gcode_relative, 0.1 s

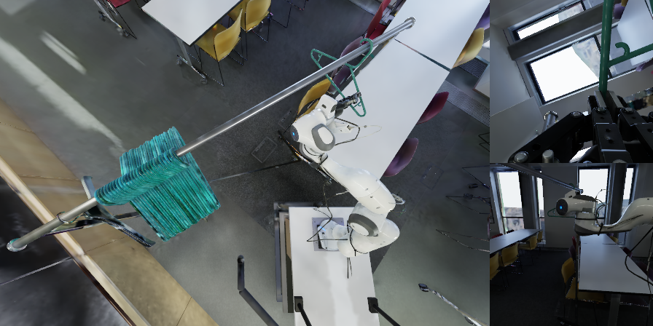R 171 -702 718, -85 -53 1, 20 -33 -92, 7. Camera 665 -274 1329, 0 -19 -98, -100 -1 0

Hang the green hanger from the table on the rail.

G91 G1 X0.0 Y0.0 Z0.0 A0.0 B0.0 C0.0 S0.0
